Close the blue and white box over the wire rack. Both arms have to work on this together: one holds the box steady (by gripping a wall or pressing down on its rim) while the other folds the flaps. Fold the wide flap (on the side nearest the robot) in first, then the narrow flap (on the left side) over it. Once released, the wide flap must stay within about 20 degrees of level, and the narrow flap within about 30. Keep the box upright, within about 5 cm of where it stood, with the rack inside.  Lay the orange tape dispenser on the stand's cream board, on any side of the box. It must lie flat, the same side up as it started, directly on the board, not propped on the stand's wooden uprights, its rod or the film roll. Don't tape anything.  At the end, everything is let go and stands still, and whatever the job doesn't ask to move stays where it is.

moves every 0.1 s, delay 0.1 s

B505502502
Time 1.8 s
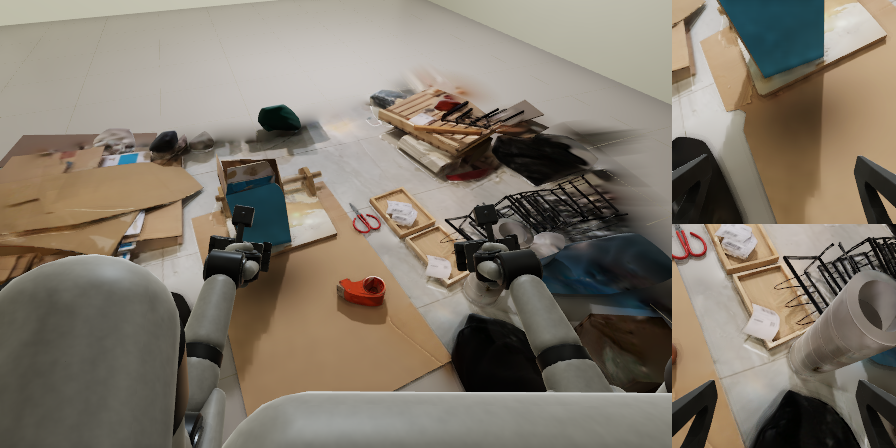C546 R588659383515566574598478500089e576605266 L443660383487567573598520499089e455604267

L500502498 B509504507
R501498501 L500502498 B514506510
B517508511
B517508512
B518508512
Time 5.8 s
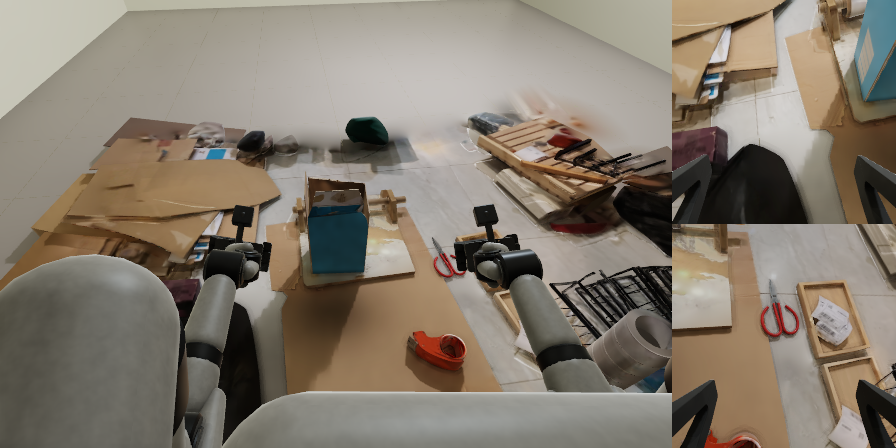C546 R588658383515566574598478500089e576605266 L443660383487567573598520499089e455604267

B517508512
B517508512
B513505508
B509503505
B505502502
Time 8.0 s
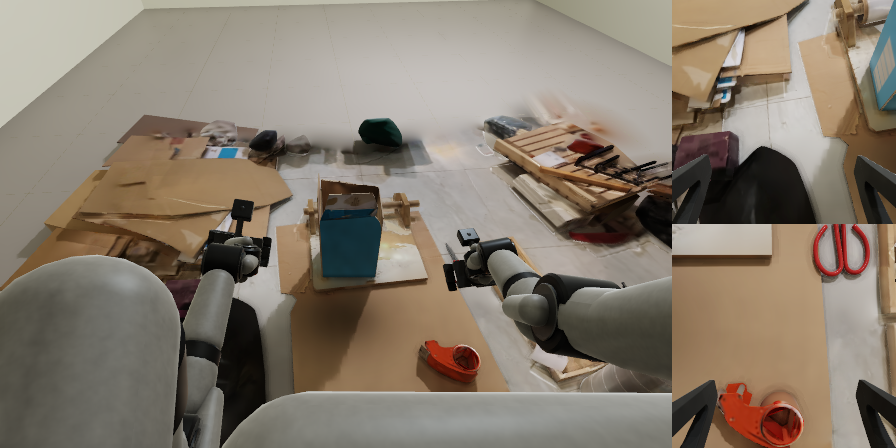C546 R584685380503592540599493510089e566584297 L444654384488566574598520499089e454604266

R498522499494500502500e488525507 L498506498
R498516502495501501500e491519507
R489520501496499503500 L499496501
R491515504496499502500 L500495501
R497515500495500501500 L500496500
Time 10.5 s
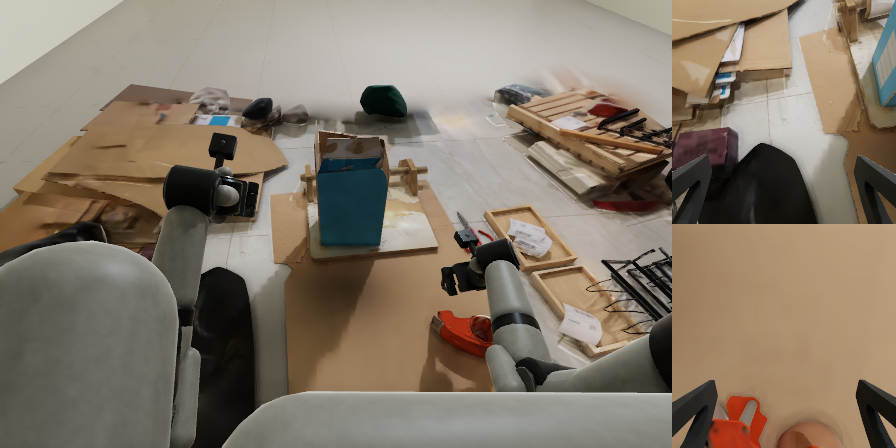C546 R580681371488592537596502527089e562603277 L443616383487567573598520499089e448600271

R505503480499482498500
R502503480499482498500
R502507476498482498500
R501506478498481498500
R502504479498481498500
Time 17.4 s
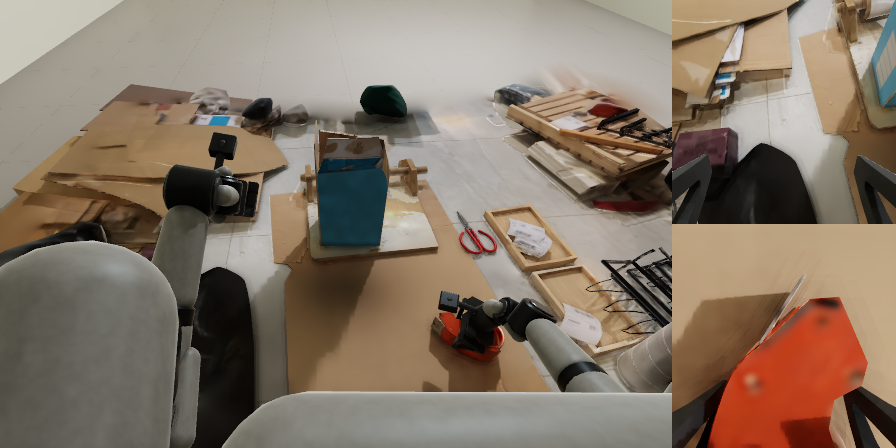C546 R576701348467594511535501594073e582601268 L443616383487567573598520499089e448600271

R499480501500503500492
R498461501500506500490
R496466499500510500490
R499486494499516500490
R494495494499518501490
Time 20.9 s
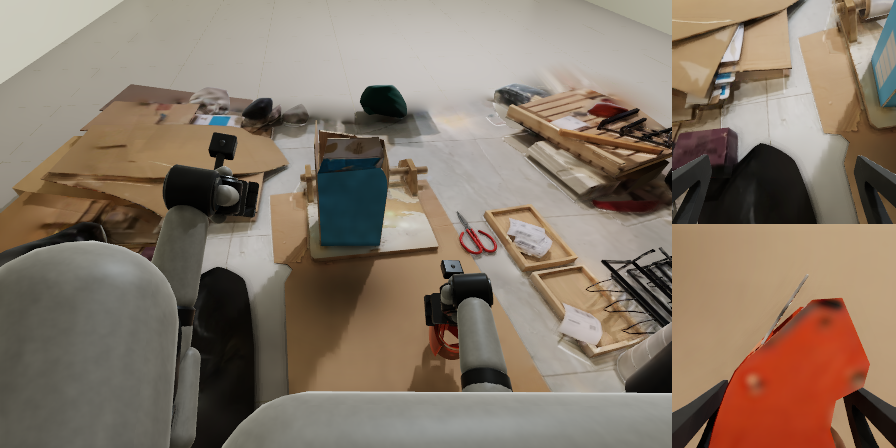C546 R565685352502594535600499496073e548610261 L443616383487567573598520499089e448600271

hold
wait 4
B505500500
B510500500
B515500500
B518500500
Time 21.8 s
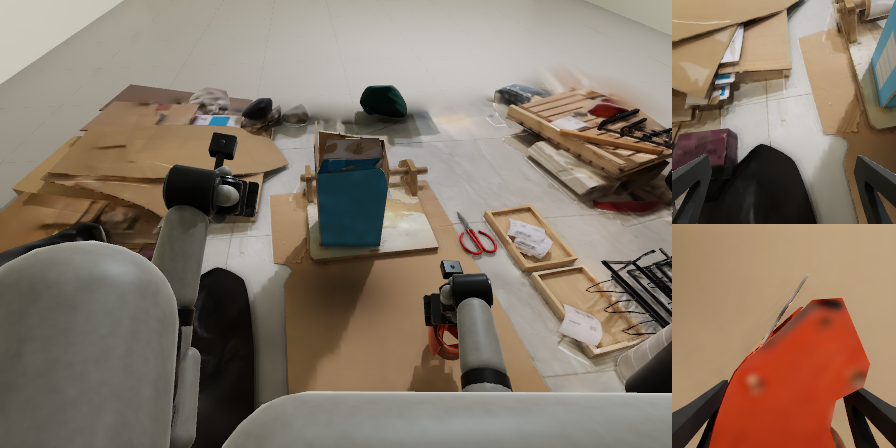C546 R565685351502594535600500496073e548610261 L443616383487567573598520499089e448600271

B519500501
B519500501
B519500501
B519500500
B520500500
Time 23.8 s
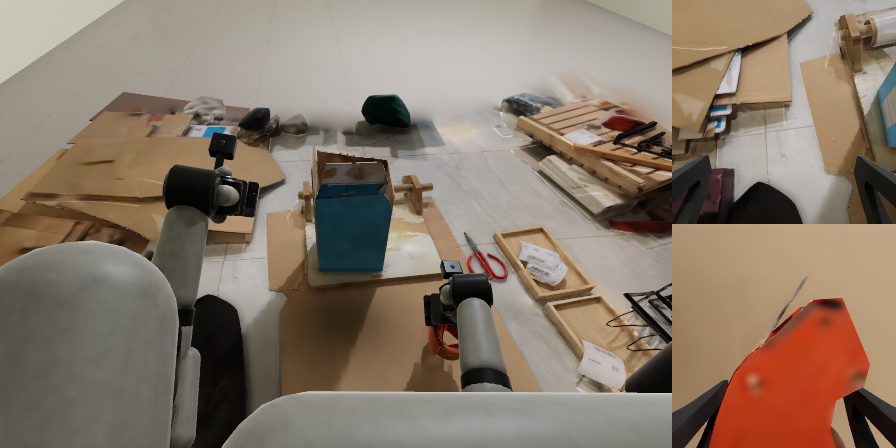C546 R565685351502594535600500496073e548610261 L443616383487567573598520499089e448600271

B519500501
B519500501
B519500500
B519500500
B519500500
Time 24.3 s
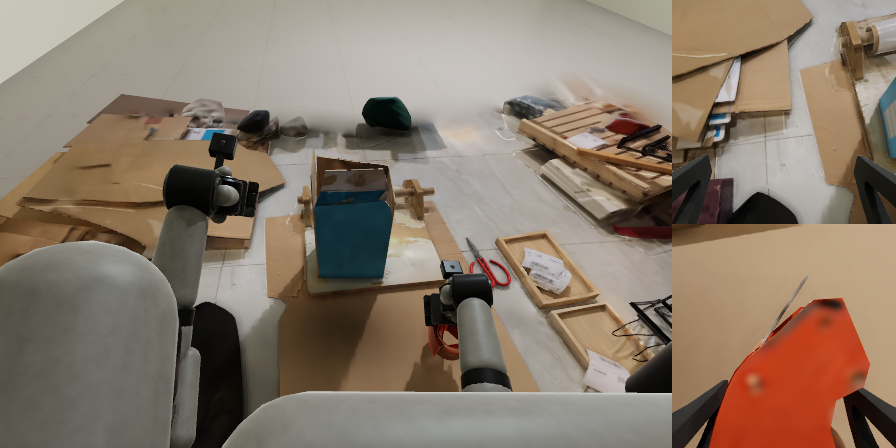C546 R565685351502594535600500496073e548610261 L443616383487567573598520499089e448600271

B520500501
B520500501
B520500500
B519500500
B519500501
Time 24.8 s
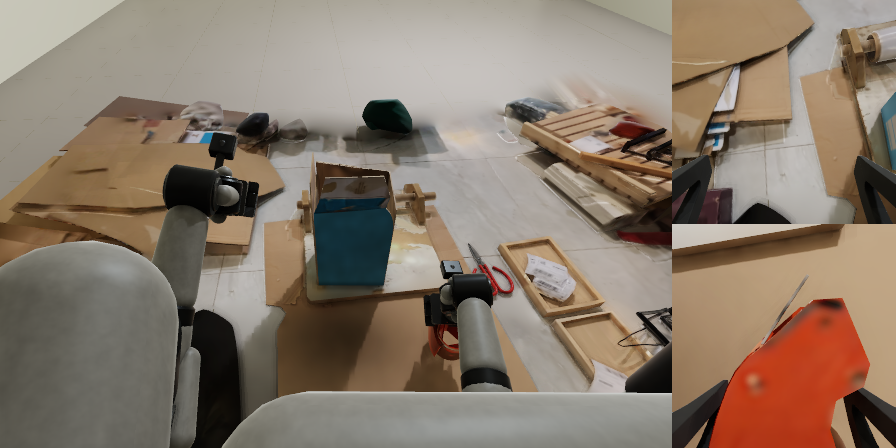C546 R565685351502594535600500496073e548610261 L443616383487567573598520499089e448600271

B519500501
B519500500
B519500500
B519500501
B519500501
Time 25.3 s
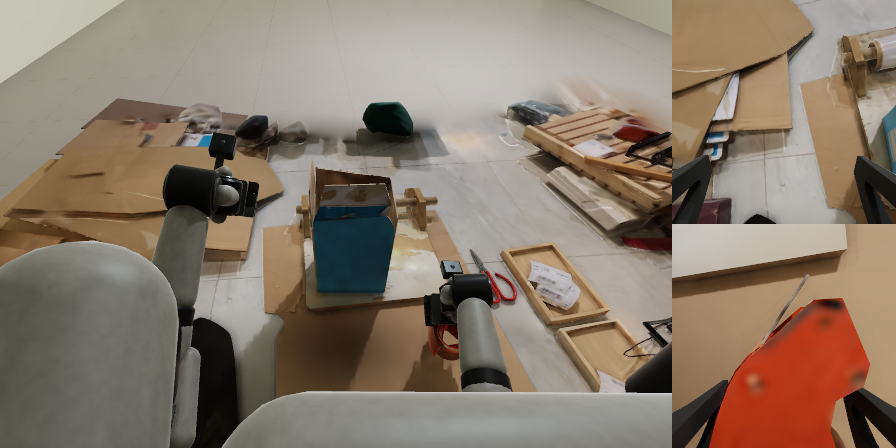C546 R565685351502594535600500496073e548610261 L443616383487567573598520499089e448600271

B519500500
B520500500
B520500501
B520500501
B519500501
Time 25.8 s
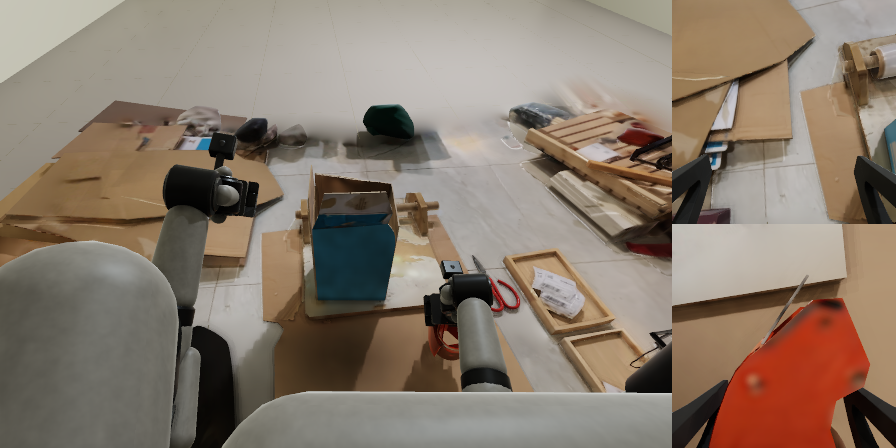C546 R565685351502594535600500496073e548610261 L443616383487567573598520499089e448600271

B519500500
B519500500
B519500500
B519500501
B519500501
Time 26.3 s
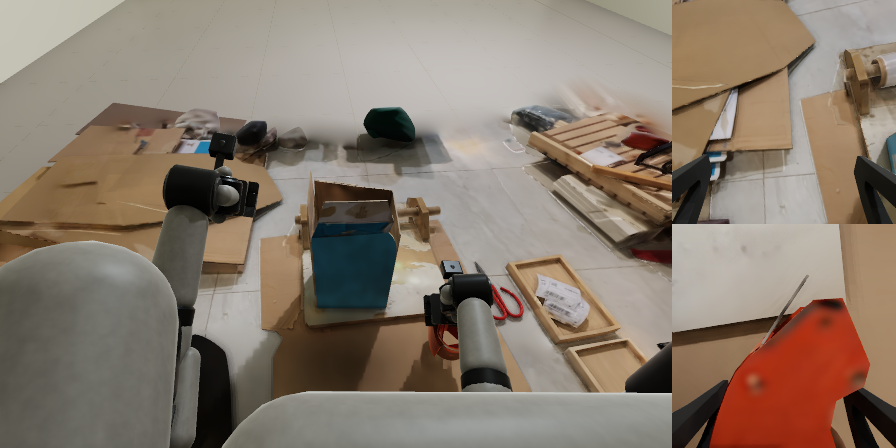C546 R565685351502594535600500496073e548610261 L443616383487567573598520499089e448600271

B519500500
B519500500
B519500500
B520500501
B520500501
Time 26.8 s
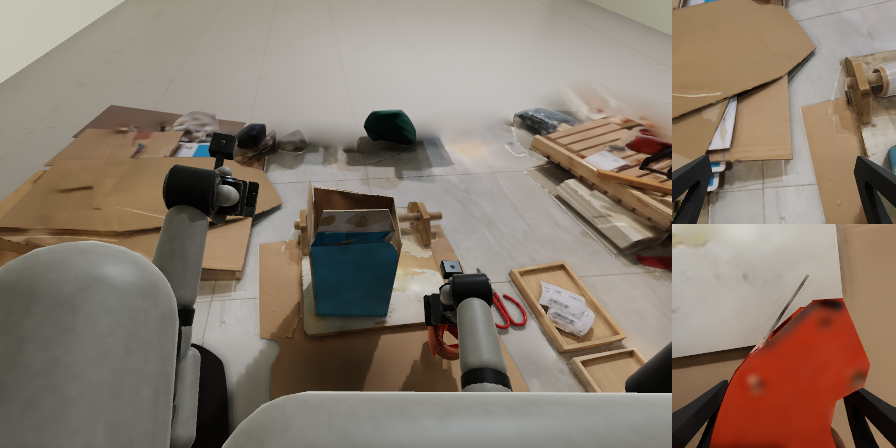C546 R565685351502594535600500496073e548610261 L443616383487567573598520499089e448600271

B520500501
B519501500
B519501500
B519500500
B519500501
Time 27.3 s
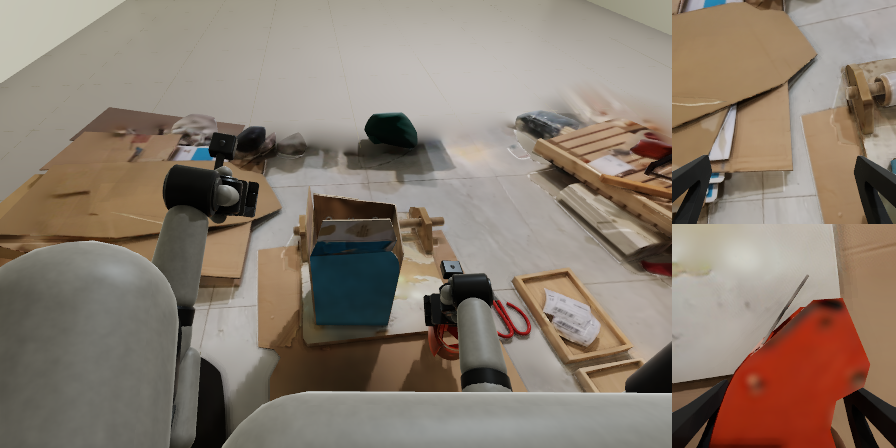C546 R565685351502594535600500496073e549610261 L443616383487567573598520499089e448600271

B519500501
B519500500
B519500500
B519500501
B520500501
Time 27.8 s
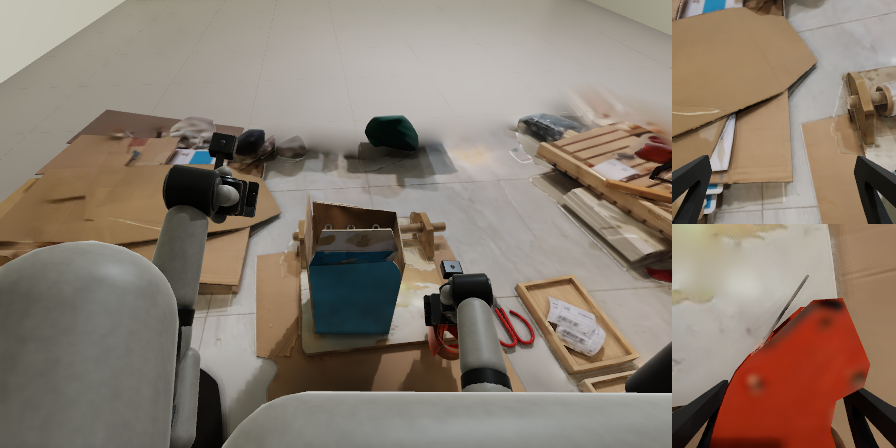C546 R565685351502594535600500496073e548610261 L443616383487567573598520499089e448600271

B520500500
B520500500
B519500500
B519500501
B519500501
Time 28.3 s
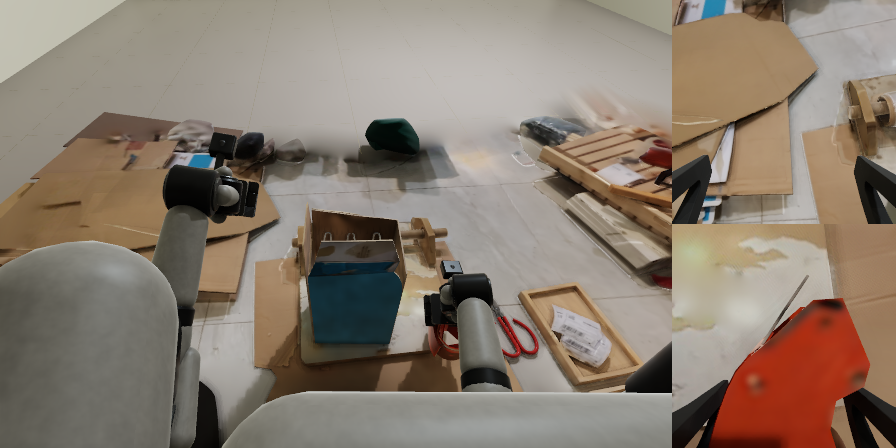C546 R565685351502594535600500496073e548610261 L443616383487567573598520499089e448600271

B519500500
B519500500
B519500501
B514500501
B509500500
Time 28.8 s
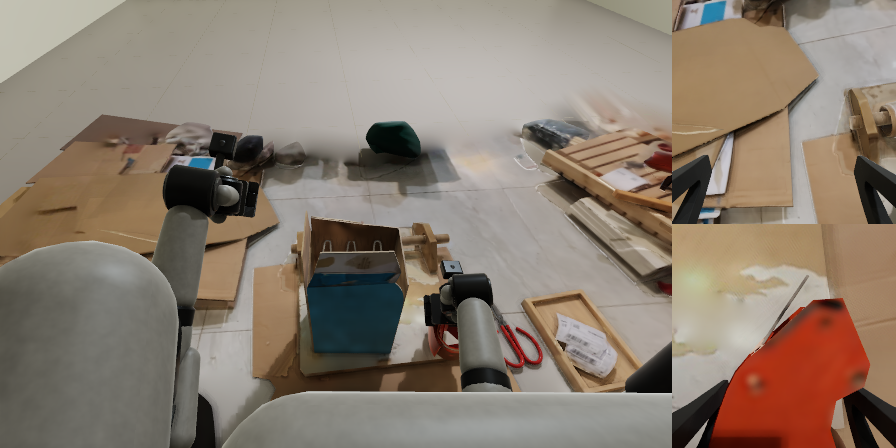C546 R565685351502594535600500496073e548610261 L443616383487567573598520499089e448600270

hold
hold
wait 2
R495504511
R491508520
R489506525
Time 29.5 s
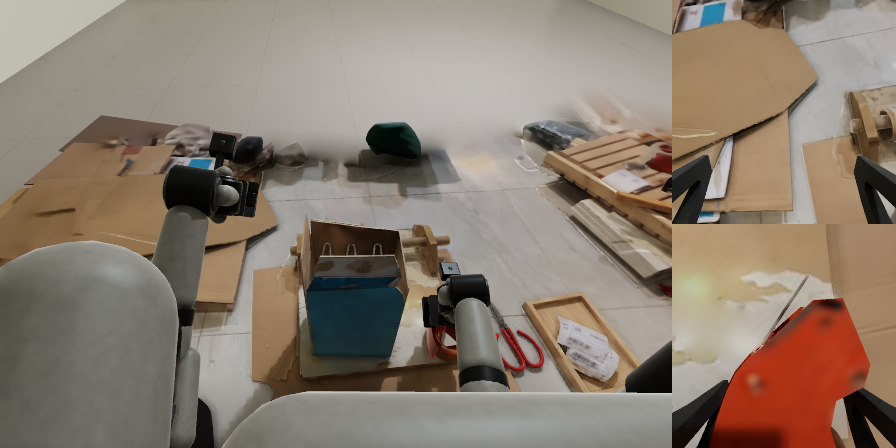C546 R564689352502594533600500496073e548610263 L443616383487567573598520499089e448600271

R494496521
R498500513
R500508506
R500511504
R499505506
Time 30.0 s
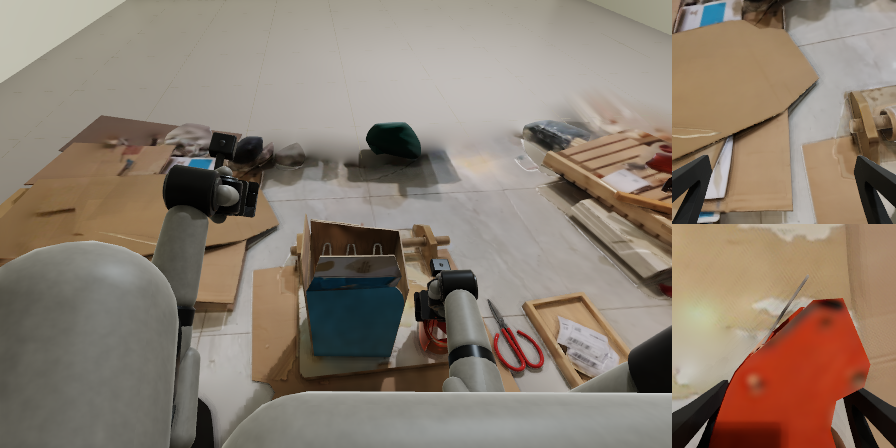C546 R562694357502594533600500496073e547606271 L443616383487567573598520499089e448600271

R499501507
R500501506
R500504503
R501504502
R500503504
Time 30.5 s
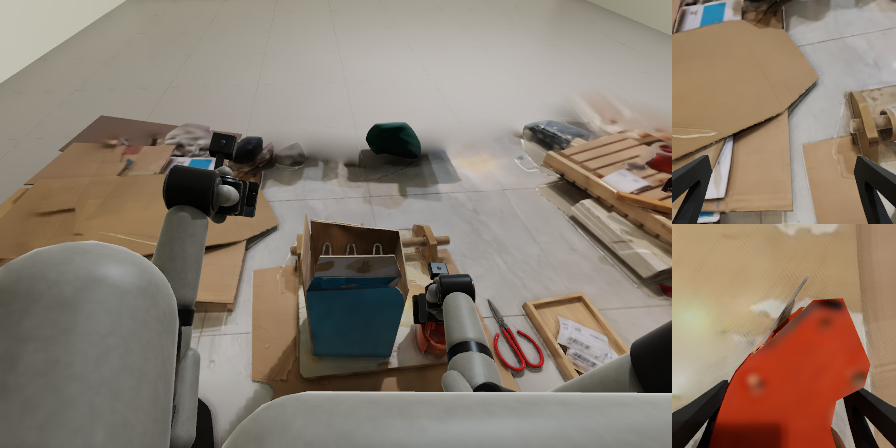C546 R561696358502594533600500496073e547605273 L443616383487567573598520499089e448600271

R500500504
R501499503500500500519
R501499501500500500519
R501499500500500500515
R501498501
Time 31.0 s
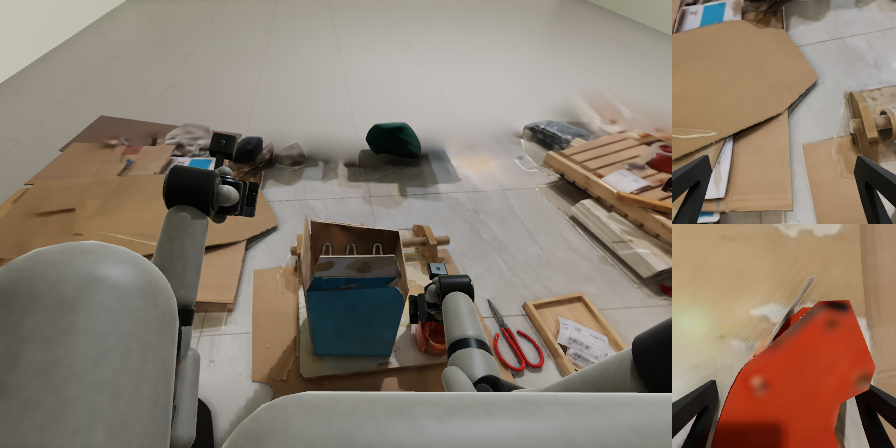C546 R561697359502594534600500496089e547605274 L443616383487567573598520499089e448600271

hold
hold
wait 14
R500486500504500500500 L505497485500502499460
R500472500507500500500 L509495471500505497460
R497466500509499500500 L510498462499506497460
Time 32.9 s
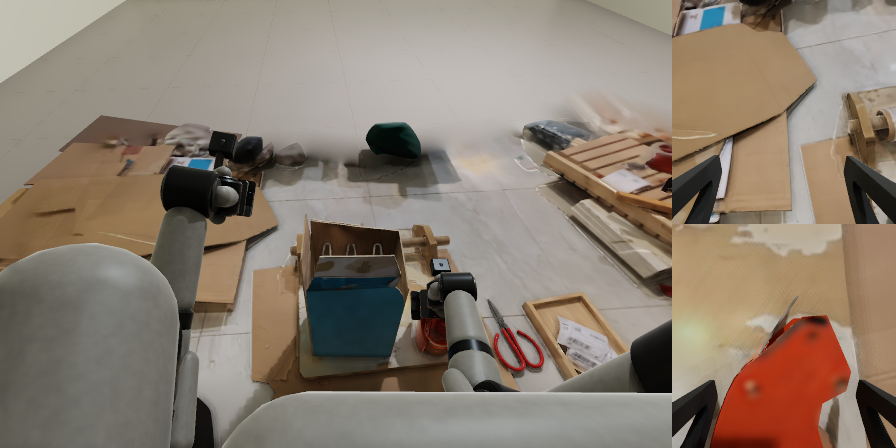C546 R562691362502592539600500495089e547606272 L445613380490566575598519497066e448601268

R497474491504500501492 L508503461499505497460
R500490488500500500492e504505484 L506503475499503498460e495503478
R499497494499499500485e508502494 L501504490498501499475e496499492
R498488496500499500485 L502500484499502499500
R500488497500500499485e507502493 L501497485e497500487
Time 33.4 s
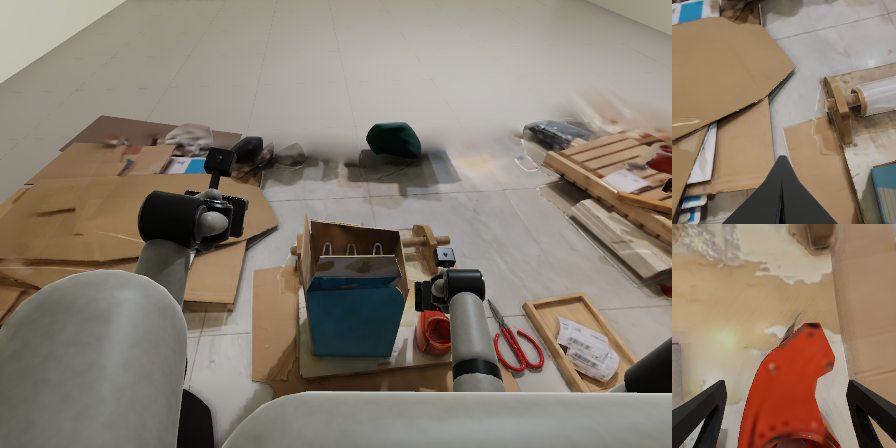C546 R561682360501589545600501496068e547609263 L448613368498566575599514491000e443603256

R498479500502499500485 L506499476499503499500
R499476496501499500487 L508501469499504497500
R500466498501499499493 L510499462499506497500
R497469497 L505500464499507497500
R496484495 L503500473498503500500e452438472
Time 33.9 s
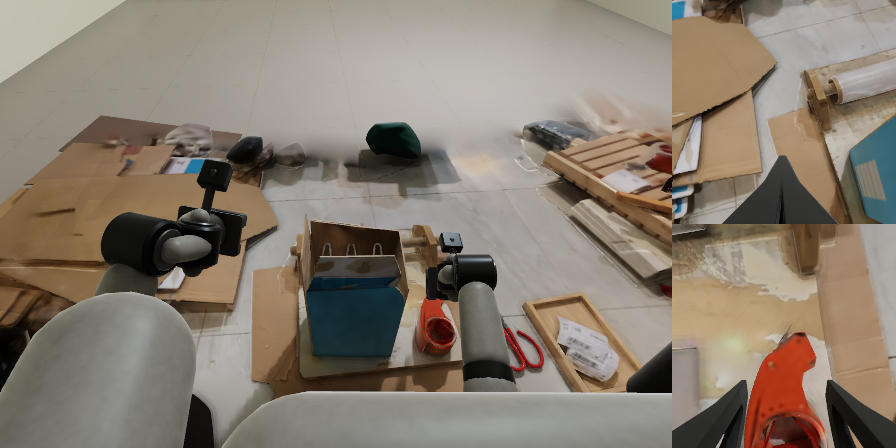C546 R562669362502587549600500496050e549610261 L452612357507565576598508484000e434597246

R499481495 L503501472497505500500e460425476
R498485496 L507497480499502500500
R499475498 L503497474498505500500
R499483497 L506494481500501500500
R499475498 L506496474499504500500
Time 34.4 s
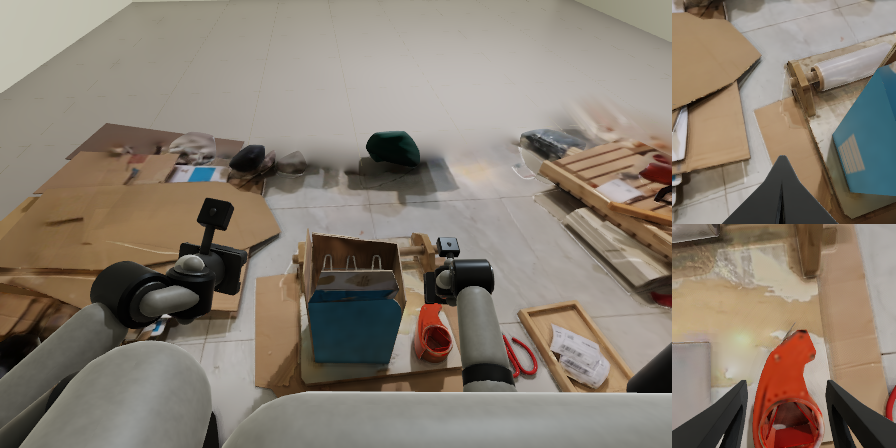C546 R561673361501588548600500497050e549611260 L454623346513565575597507478000e417581235

R500483497 L508496481499501499500
R499474498 L510493477499503500500
R499470497499499501500 L515495469499503498500e491449493
R499462499 L516491466500505498500
R498461498 L525500463497504498500
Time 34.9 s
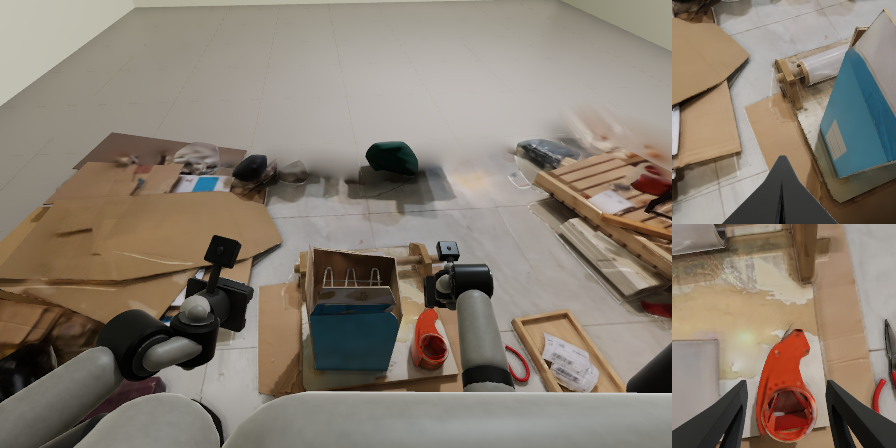C546 R562675361501588547600500497050e549611260 L459634334520563575596504471000e413574231

R497461497 L529501469498505497500
R497474498 L519494483499501500500
R497476498 L516485491501500501500
R494472497498498500500 L522483499503500500500
R493463498 L533493495
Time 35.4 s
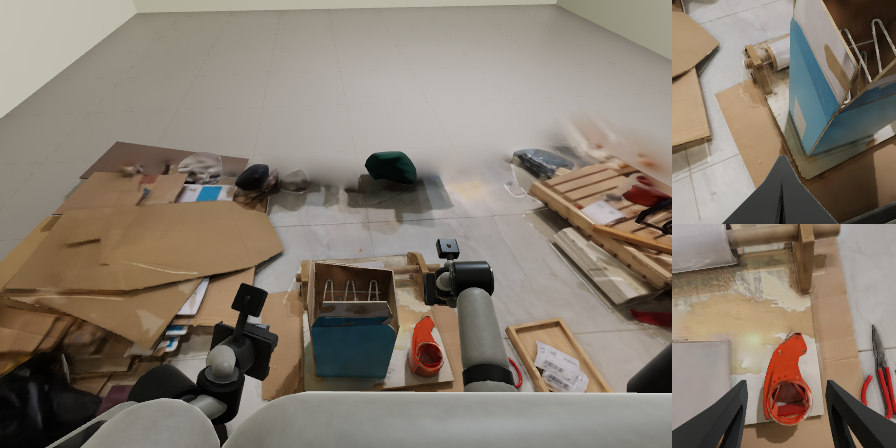C546 R561673360501588547600501497050e550611261 L472648323526565572594501465000e418580227

R491465499498498500500 L534495499
R487471498496499500500 L534494505
R483475499494499500500 L535496505
R479475501494499500500 L535498506
R475482502492500500500 L534500507
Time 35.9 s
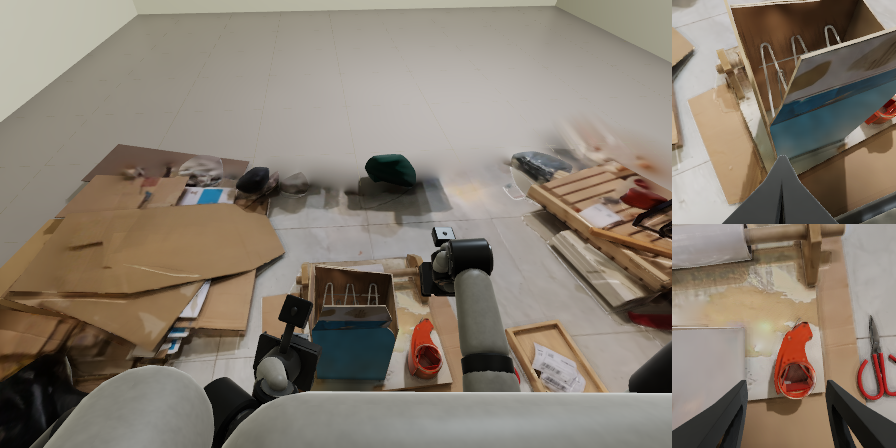C546 R556663359500591540600500499050e550609263 L488650322526564572594500465000e429592223

R469488503491500500500 L535501506
R467494502490499501500 L532499506
R477495501493499501500 L520499504
R483496501495500500500 L516499504
R483498499495500499500 L516500503e527510492
